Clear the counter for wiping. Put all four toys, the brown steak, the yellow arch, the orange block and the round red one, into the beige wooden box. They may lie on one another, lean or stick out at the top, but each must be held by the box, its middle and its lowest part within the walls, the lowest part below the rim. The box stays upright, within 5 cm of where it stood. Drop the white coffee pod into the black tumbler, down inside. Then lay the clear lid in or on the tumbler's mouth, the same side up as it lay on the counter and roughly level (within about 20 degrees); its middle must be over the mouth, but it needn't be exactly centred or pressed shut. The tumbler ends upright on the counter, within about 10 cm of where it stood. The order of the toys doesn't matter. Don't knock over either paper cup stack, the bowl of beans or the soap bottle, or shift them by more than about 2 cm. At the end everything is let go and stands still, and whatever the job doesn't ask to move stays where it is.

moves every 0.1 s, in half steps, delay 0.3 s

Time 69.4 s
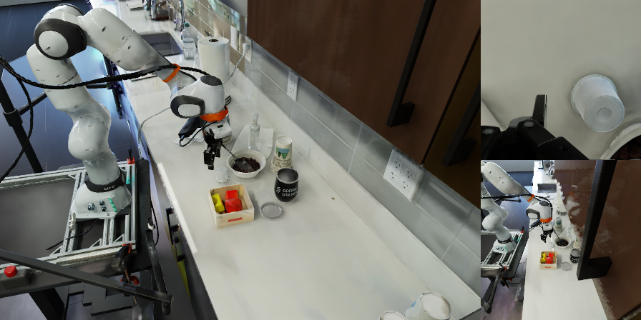C539 R478711507499600501524499597074e380580492

R536520497499440498500
R536522497499440498500
R538526498499440498500
R534538497499454498500
R533546494497468497500
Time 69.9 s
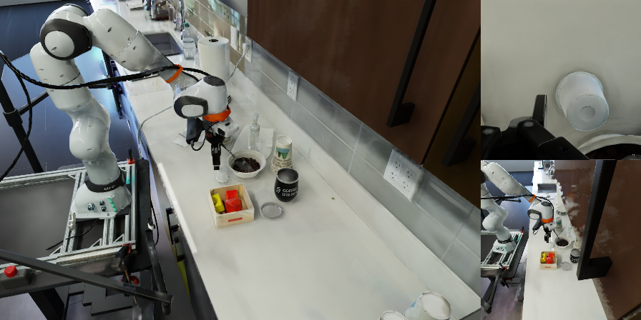C539 R480713509499600501489499599074e384580492

R529550491497478497500
R527548491497484497500
R525542490499486498500
R523536490499488498500
R523532490499490498500
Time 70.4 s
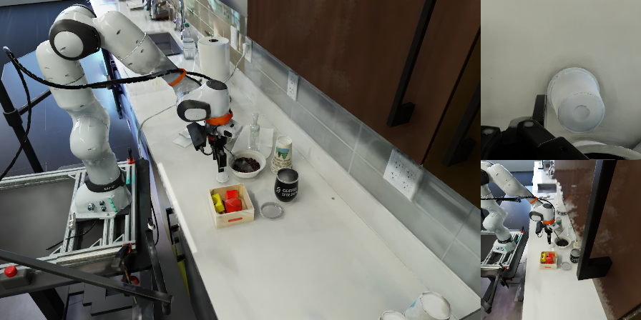C539 R481717510498600501468499595074e389581493

R523532490499490496500
R525532490499490496500
R523526492499492496500
R521522491499492498500
R519516491499494498500
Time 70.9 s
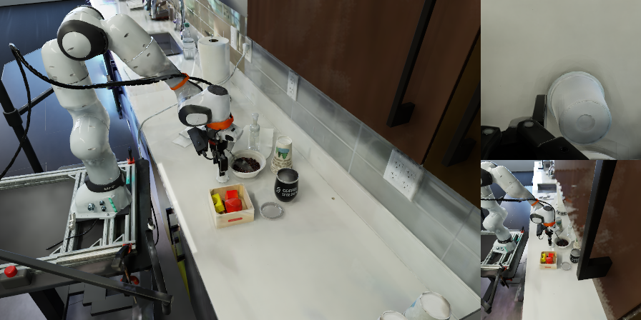C539 R482722510498600500465499594074e393581494

R521512491499494498500
R521512491499494496500
R521512491499494496500
R519512491
R512508493
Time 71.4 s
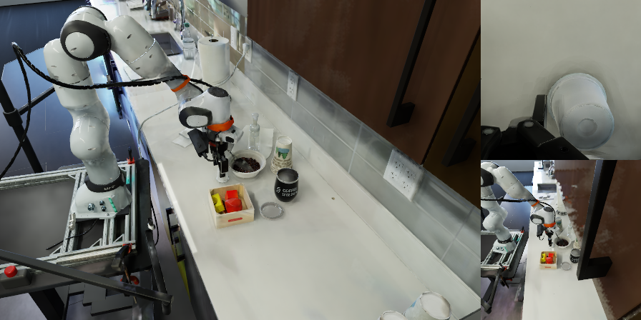C539 R482723510498600500464499593074e395582494

R509504496
R504502499
hold
hold
hold
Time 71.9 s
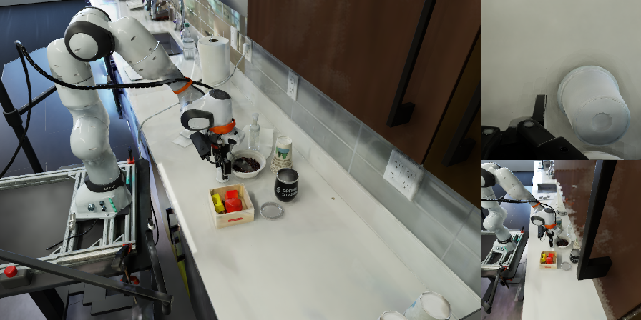C539 R484725509500600500462500592074e397582495

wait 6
R498496499500500500460
R498496499500500500460
R498496499500500500460
R498496499500500500460
R498496499500500500460
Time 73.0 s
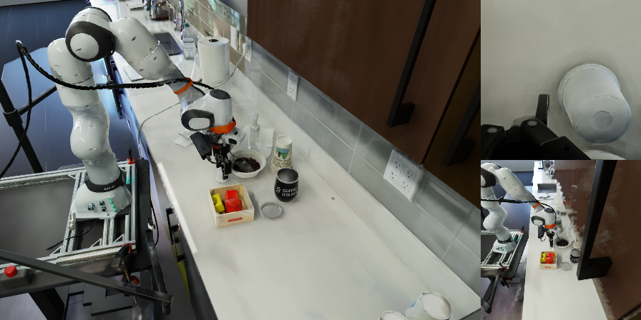C539 R485725509500600500461500592066e398582495

R498496499500500500460
R496498499500500500460
R496498499500500500460
R496498499499500502460
R496500499
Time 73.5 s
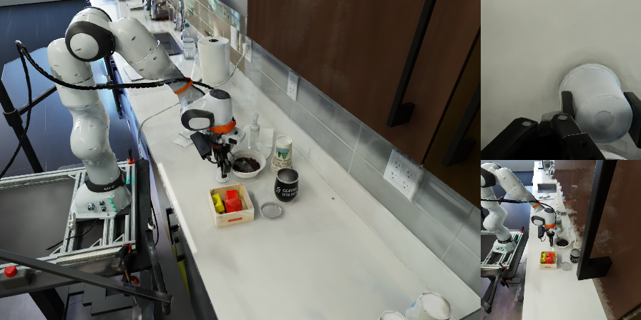C539 R485725509500600500461500592040e398582495

R496500499
R496500499
R496500499
hold
hold
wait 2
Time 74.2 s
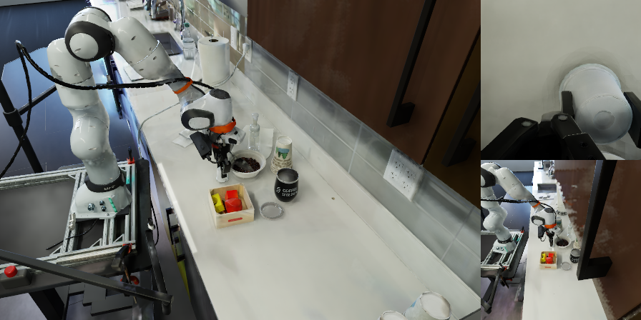C539 R484725509500600500461500592040e397582495

hold
R492462498
R483424495
R494390492
R507370489
R536388483
R559416475
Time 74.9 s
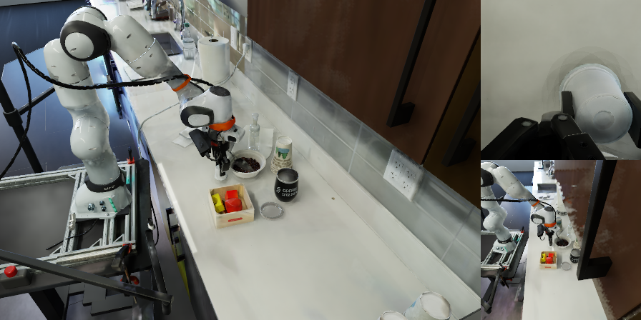C539 R483720508498600499460500592040e394581494

R568450473
R580472472
R589482470
R590492473
R599494471
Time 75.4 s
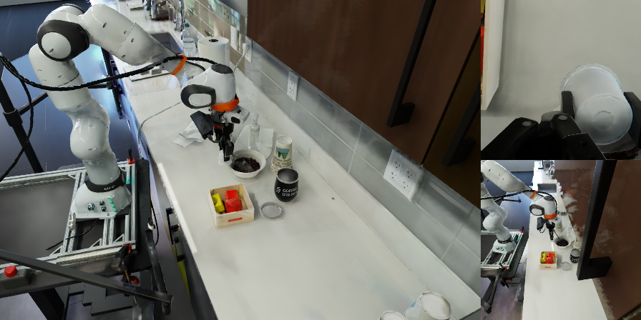C539 R489700505501600500462500593040e383580491

R603494472
R598494475
R602494476
R604494476
R599496479
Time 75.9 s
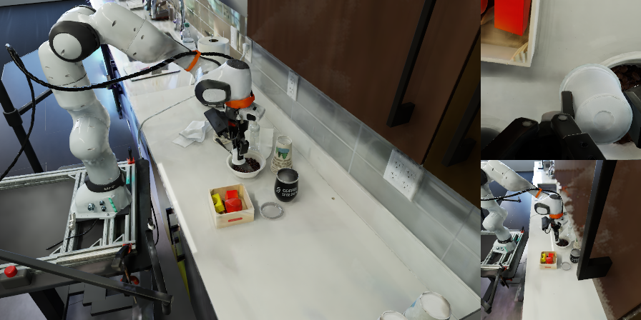C539 R502695499501600499463501593040e392581492

R603500480
R607504481505498504490
R602508484505498504490
R606514483505496504490
R606520485506496502490
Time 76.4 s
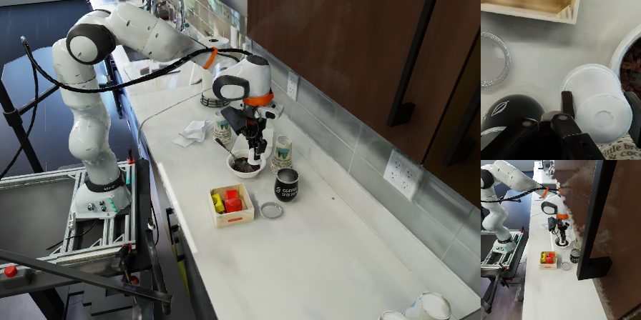C539 R516690492501600497463503593040e403584493

R603522487506496502490
R583526493506496502490
R571534499505496504490
R562538502505496504490
R557540503508496502490
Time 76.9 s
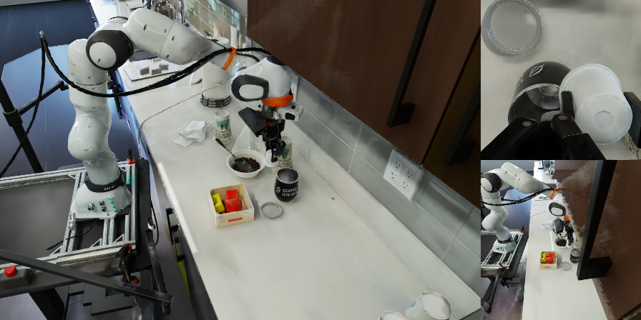C539 R531688487501600497463503593040e414588493

R553540504508496502490
R546538504508496502490
R542536505506496502490
R539534509506496502490
R537534508506496502490
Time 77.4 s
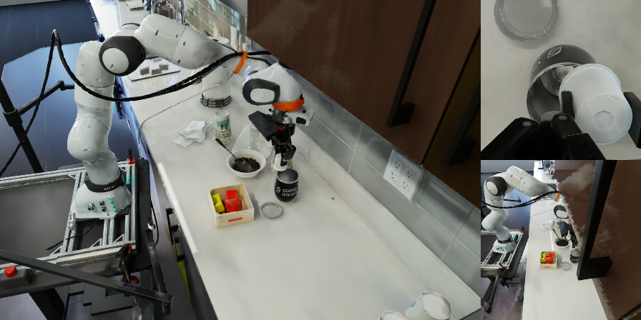C539 R538690484500600497463503593040e422593493

R537536508506496502490
R533534509508496502490
R528530512508496502490
R524528513508496500490
R521526514506496500490
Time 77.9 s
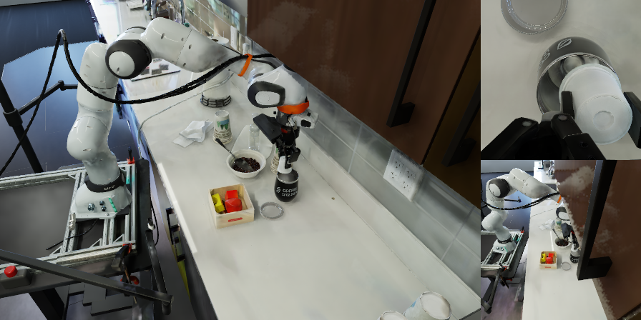C539 R541692483500600497463503593040e425595493

R519526513506496500490
R519526513506496500490
R520524512506498500490
R516518509
R512510503
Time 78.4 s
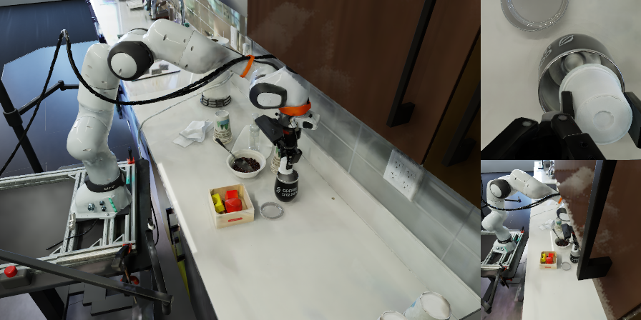C539 R542693483499600498462502593040e427596493

R508502502
R504496501
R499494502
R497496503
R495498503
